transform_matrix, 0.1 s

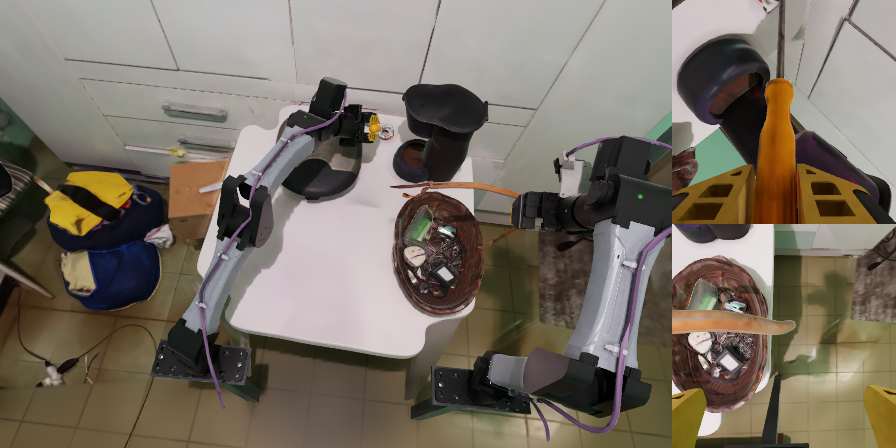R 273 -361 311, 44 0 -90, -1 -100 0, 93. L 586 -35 169, 44 -74 -51, 75 -1 66, 20. Camera -138 8 965, 48 3 -88, 9 -100 1
right matrix: 0.900 -0.010 0.435 0.273 -0.010 -1.000 -0.003 -0.361 0.435 -0.002 -0.900 0.311; gripper: 0.093
left matrix: 0.495 0.749 0.440 0.586 0.672 -0.009 -0.741 -0.035 -0.551 0.662 -0.508 0.169; gripper: 0.020

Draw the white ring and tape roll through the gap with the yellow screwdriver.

right matrix: 0.900 -0.010 0.436 0.273 -0.010 -1.000 -0.003 -0.361 0.436 -0.002 -0.900 0.312
left matrix: 0.482 0.771 0.415 0.581 0.676 -0.026 -0.736 -0.040 -0.557 0.636 -0.534 0.154; gripper: 0.000
